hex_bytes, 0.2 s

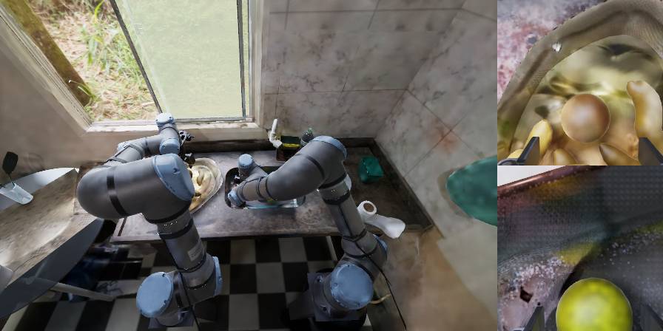R -21 1032 691, 0 99 17, 97 4 -23, 88. L -358 824 685, 0 100 0, 97 0 -22, 88. Camera 1060, -1 77 64, 100 1 0

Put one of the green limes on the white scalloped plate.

7FF801814800800800760800800800800800800000
